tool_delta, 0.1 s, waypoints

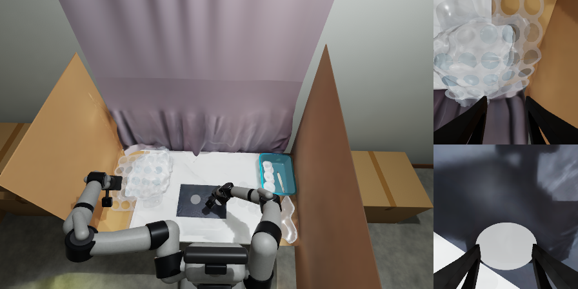R 54 1375 515, 0 100 -1, -69 1 72, 53. L -481 1079 482, -8 94 34, -100 -8 -2, 40. Camera 1387, 2 83 56, 100 -2 0

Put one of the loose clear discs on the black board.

R497500498500499500513 L500500501499501500501
